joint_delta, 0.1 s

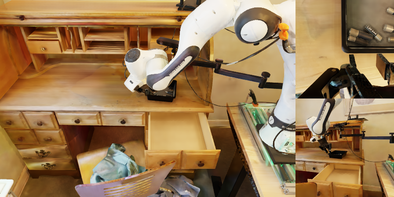R joints -2 37 -14 -102 -25 131 -82, 586 -249 77, -19 -41 -89, -98 9 16, 37. Camera 557 660 788, 3 -77 -63, -100 -4 0

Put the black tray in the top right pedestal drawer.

R475518500543509486471501
